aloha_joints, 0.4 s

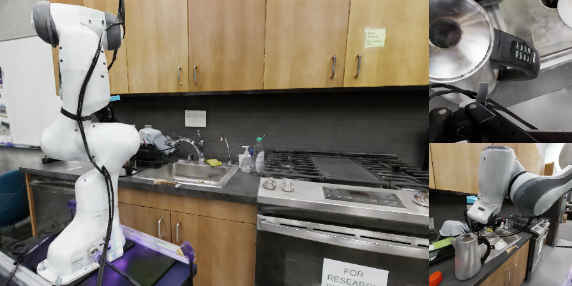R joints 40 -8 17 -127 -37 125 -95, 386 397 393, 52 -13 -84, -16 -99 5, 84. Camera -374 -591 501, 88 45 -14, 46 -89 0
[0.691, -0.135, 0.292, -2.220, -0.643, 2.188, -1.659, 0.94]

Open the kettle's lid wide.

[0.672, 0.196, 0.234, -1.702, -0.286, 1.939, -2.321, 1.00]
